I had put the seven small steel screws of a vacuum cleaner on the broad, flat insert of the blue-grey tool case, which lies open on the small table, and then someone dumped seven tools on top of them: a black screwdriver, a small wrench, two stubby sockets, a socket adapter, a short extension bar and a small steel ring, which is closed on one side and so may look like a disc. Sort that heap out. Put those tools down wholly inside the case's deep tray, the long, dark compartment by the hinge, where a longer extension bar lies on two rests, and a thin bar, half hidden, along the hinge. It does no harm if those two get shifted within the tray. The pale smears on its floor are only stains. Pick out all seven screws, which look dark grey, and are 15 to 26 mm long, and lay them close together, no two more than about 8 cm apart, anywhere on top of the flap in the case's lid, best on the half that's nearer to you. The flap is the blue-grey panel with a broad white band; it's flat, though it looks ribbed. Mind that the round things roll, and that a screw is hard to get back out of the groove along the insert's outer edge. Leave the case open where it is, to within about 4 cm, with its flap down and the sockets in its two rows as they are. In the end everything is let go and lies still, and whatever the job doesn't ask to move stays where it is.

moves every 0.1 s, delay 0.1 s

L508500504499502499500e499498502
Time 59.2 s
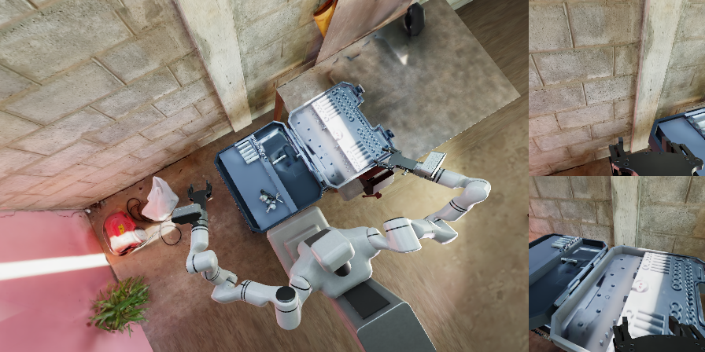C583 R625731305434559547560502580062e672720230 L432730273480558579597500525062e464720176

L530501514498506496500e498494509
L559503523495512493500e496487519
L584505525491518492500e495480527
L600507519487520491500e495473534
L604510504482520492500e498467538
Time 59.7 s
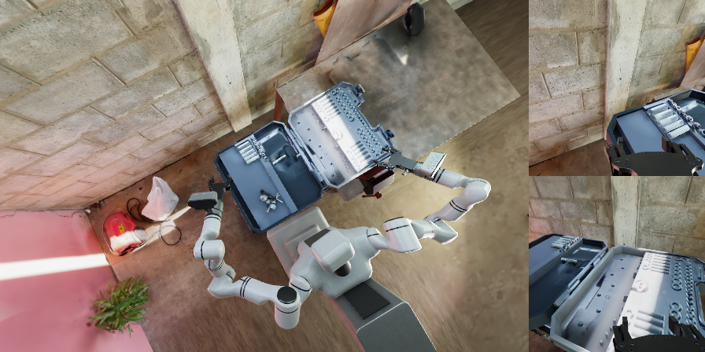C583 R625731305434559547560502580062e672720230 L460733281502567574599490507062e463714183

L599514486478519496500e501461539
L585517469474516500500e505458538
L565517455473512505500e509456536
L543514449474508509500e512456531
L524509447476504512500e514457526
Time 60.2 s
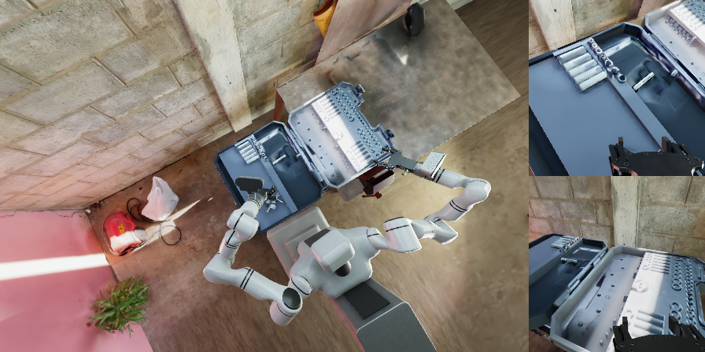C583 R625731305434559547560502580062e672720230 L504744267521592533598482488062e464695202

L508503452479500513500e515461521
L499498460484499513500e515467516
L495496471488499511500e512475511
L496496483493500507500e508484506
L498497495498499503500e503493502
